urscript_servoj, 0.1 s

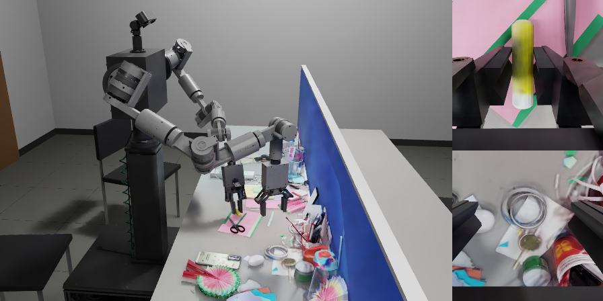R joints 150 -58 -118 -62 52 108 -90, 545 -379 160, 0 1 -100, 89 45 1, 74. L joints 34 114 -18 -42 -41 59 -18, 391 -133 31, 15 -31 -94, -90 -44 0, 18. Camera 504 -1778 917, -9 93 -34, 100 10 0
servoj([2.6184, -1.0065, -2.0538, -1.0851, 0.9095, 1.8800, -1.5692]) # right
rq_move(2) # right
servoj([0.5952, 1.9846, -0.3222, -0.7259, -0.7214, 1.0216, -0.3147]) # left
rq_move(194) # left

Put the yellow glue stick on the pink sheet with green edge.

servoj([2.6163, -1.0090, -2.0538, -1.0866, 0.9091, 1.8840, -1.5618]) # right
rq_move(0) # right
servoj([0.5972, 1.9889, -0.3104, -0.7069, -0.7276, 1.0041, -0.3156]) # left
rq_move(139) # left
